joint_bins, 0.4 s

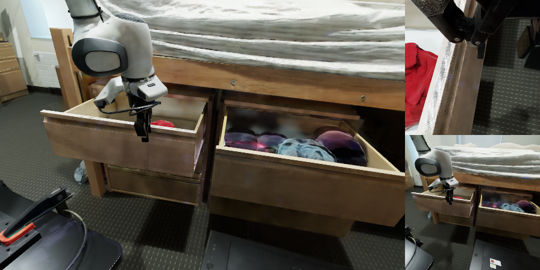R joints -9 35 3 -132 38 175 21, 522 -87 -461, 17 7 -98, -90 -39 -18, 45. Camera 36 -457 -126, 83 29 -48, 37 -93 7

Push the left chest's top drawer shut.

122 138 136 142 130 131 126 129
